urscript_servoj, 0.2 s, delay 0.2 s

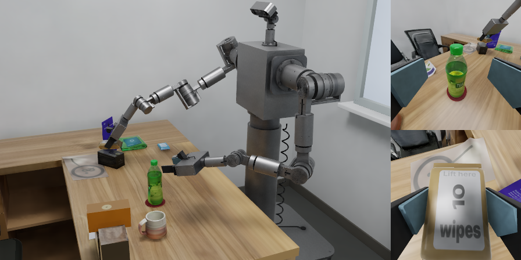R joints 153 -90 28 20 29 -46 -133, 688 -412 122, 56 -15 -82, -27 -96 0, 64. L joints -88 -86 136 -99 6 20 -8, 499 105 198, 71 -66 -25, -68 -73 0, 82. Torso joints 45. Base. Camera 890 1580 908, -30 -89 -34, -95 32 0
servoj([2.6678, -1.5653, 0.4943, 0.3406, 0.5034, -0.7943, -2.3203]) # right
rq_move(55) # right
servoj([-1.5446, -1.5025, 2.3658, -1.7216, 0.1043, 0.3442, -0.1362]) # left
rq_move(1) # left
set_torso([0.045])
set_base([0.000, 0.000, 0.0000])

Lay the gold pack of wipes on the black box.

servoj([2.7065, -1.6785, 0.5001, 0.0601, 0.5572, -0.6604, -2.4061]) # right
rq_move(66) # right
servoj([-1.5446, -1.5025, 2.3673, -1.7332, 0.1044, 0.3578, -0.1384]) # left
rq_move(0) # left
set_torso([0.042])
set_base([0.000, 0.000, -0.0006])
